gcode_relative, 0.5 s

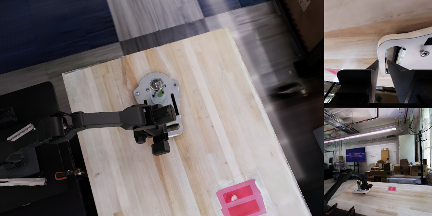R 561 -81 48, 37 -17 -91, 17 98 -11, 18. Camera 464 -340 1281, 9 28 -96, 95 -31 0

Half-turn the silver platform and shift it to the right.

G91 G1 X0.6 Y-0.1 Z0.5 A0.2 B-0.8 C-0.1 S32.5
